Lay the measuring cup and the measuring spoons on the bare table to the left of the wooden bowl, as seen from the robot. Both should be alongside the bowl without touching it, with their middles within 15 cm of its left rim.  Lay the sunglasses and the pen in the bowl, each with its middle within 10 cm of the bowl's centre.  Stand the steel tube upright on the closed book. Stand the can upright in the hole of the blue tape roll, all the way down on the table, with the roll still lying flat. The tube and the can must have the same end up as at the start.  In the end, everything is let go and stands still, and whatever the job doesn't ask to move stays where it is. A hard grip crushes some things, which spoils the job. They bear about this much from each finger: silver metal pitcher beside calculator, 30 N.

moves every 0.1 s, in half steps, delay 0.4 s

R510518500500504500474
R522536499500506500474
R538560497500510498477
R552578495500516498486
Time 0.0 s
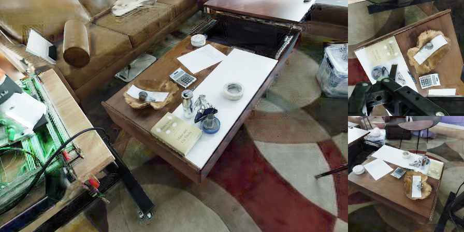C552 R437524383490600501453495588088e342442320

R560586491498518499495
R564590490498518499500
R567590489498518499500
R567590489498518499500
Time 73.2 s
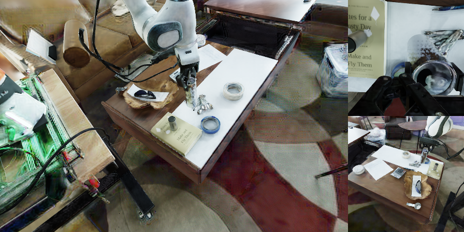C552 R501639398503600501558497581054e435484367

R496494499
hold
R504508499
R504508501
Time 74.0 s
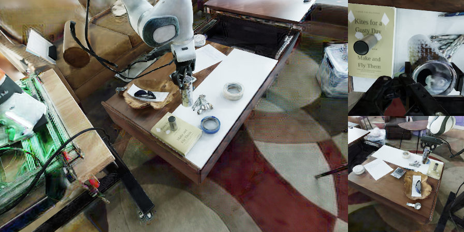C552 R497635396500600500558500582054e433479366

R507506502
R507506502
R509504502
R509504504
R509502502
R507502502
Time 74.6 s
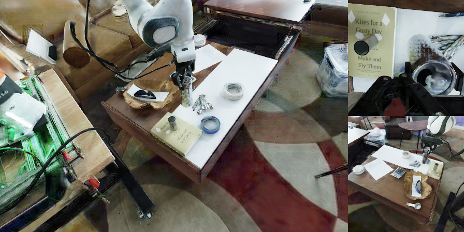C552 R497636396500600500557500582054e434480366

hold
hold
hold
hold
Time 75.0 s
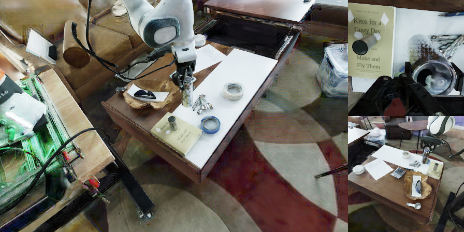C552 R498636397500600500557500582054e434480366

hold
R512504489500506500500
R524508480500514500500
R546516462500524500500
R561524448500534500500
R556524453500532502500
R558528453499536502500
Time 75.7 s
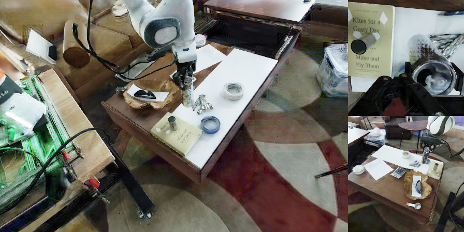C552 R498636397500600500557500582054e434481366

R559530454499538504500
R556526459499536504500
R553524464499534504500
R548522468499530504500
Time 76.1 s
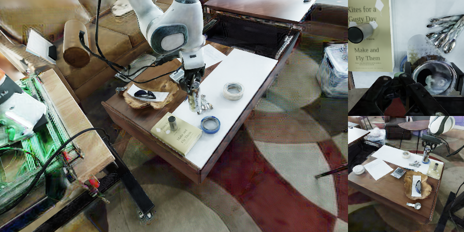C552 R506638390502600501565498576054e437484363

R541520473499528504500
R534516479501524504500
R527514485501522504500
R518508491501516504500
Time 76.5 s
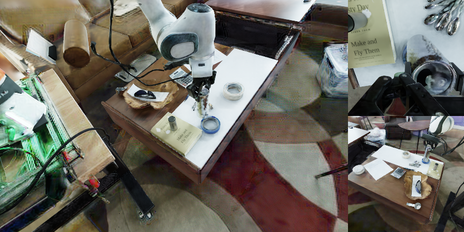C552 R515642382502600500577498564054e440490360

R515506492499514504500
R511504493499514504500
R513504493499516504500
R513504493499516504500
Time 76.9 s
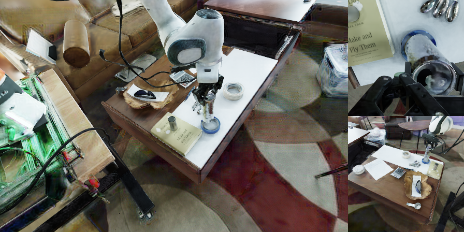C552 R520645378502600501582498557054e442494359

R514504490499514504500
R509504494499512504500
R505502497499510504500
R500500500499510504500
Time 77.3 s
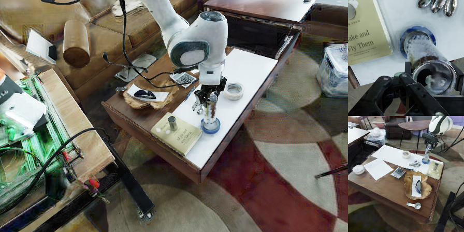C552 R522646377502600500584498554054e443496358

R499498502501508504500
R499498502501508504500
R497498503501508504500
R499498502499506502500
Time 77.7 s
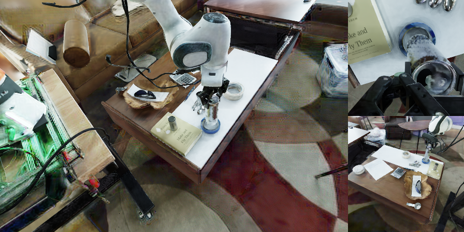C552 R524646375502600500585498552054e443497358

hold
hold
hold
hold
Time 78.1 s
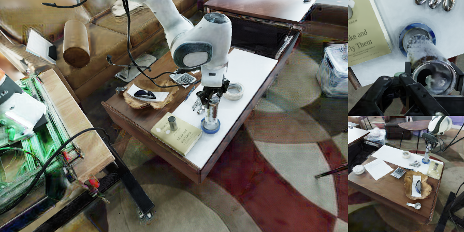C552 R524646376501600501587499550054e444498358

hold
hold
hold
hold
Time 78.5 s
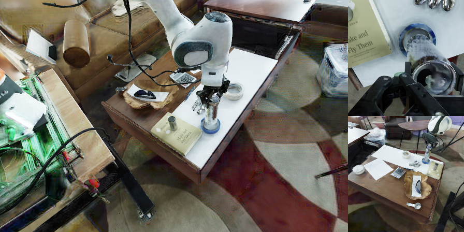C552 R524646376501600500587499549054e443498359

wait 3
R503508503
R505516505
R505526505
R503532503
R503536503
R503536503
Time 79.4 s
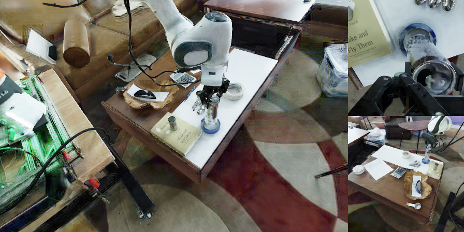C552 R524646376501600500587500549054e443498359

R505526505
R507522504
R507520504
R507520504
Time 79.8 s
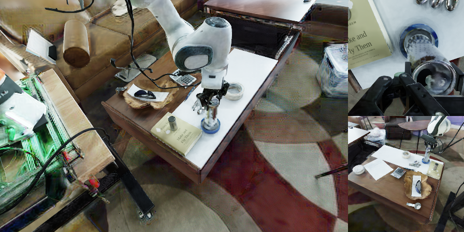C552 R524650376500600499587500549054e444501359

R505520505
R505520505
R507516504
R507514504
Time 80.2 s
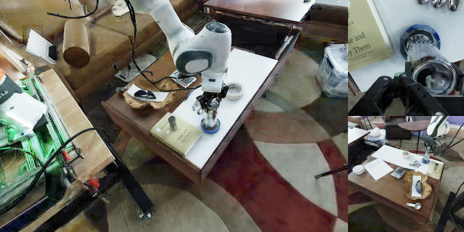C552 R524654376500600499587501549054e445504360

R507508504
R507504504
R507502504503500497533
R505502505501500498533
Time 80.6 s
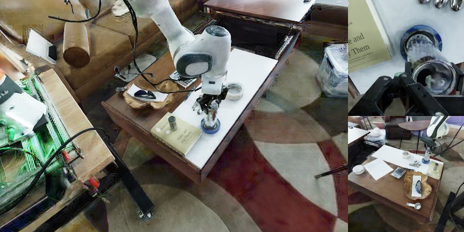C552 R524656376499600499587501549054e445507360

R505502505501500498530
R503502503501500498522
R503502503501500498513
R501502504
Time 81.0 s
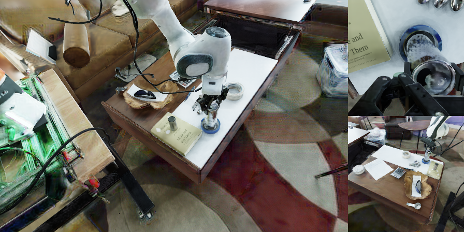C552 R524657376499600499587501549061e445507360

hold
hold
hold
hold
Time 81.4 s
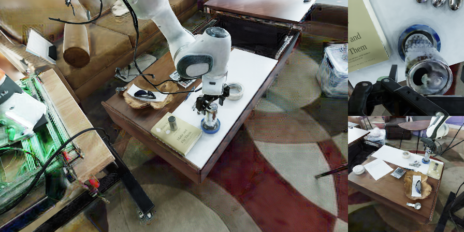C552 R525657376500600499587500549087e445508360

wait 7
R500480498502506500500
R500462500502510500500
R497426511502520500500
R489392521500526500500
R477398547500530500500
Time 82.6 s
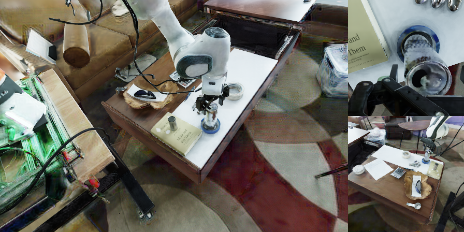C552 R525657376501600500587500549086e445508360

R462416569499530502500
R453442576497526505500
R450482574495526505472
R455510569495526503472
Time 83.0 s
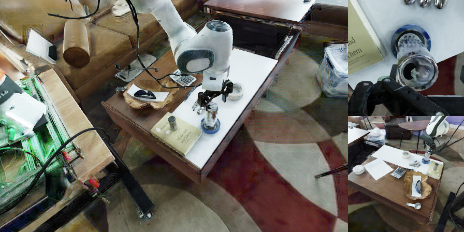C552 R528650379504600502592496540086e444504360

R462526563495526503474
R470540563494526501484
R481548564494526500493
R490554568495526497500
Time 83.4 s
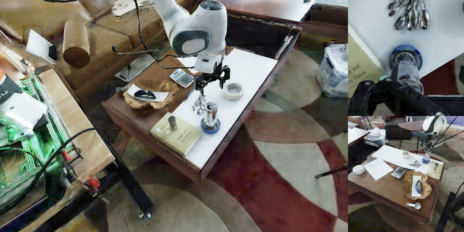C552 R524643392504600503596495527079e441498366

R497556573495526497500
R500558576495526497500
R502558576495526497500
R507542554495518497500
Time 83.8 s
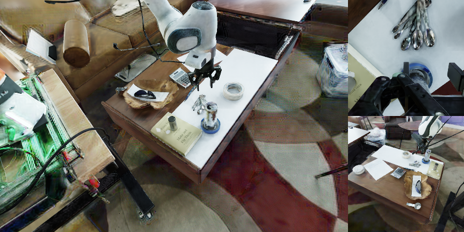C552 R518648403503600502599497513058e438501374

R507542544496516499500
R507540535496516499500
R508538533496514499500
R506536532496512499500
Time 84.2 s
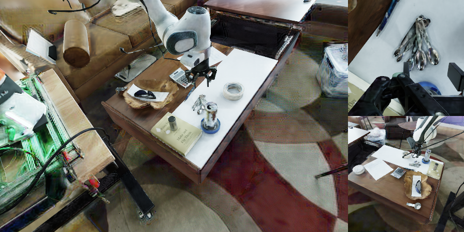C552 R516656414504600502600496500058e436509380

R505532528496510499500
R505524521496506499500
R508520515496506499500
R508518508496504501500
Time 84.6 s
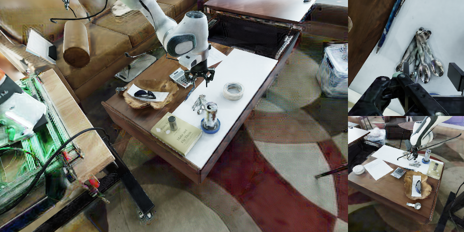C552 R516661419505600501600495493058e435515383

R508518506496504501500
R507520504494504501500
R505522505496504501500
R505518505496504499500
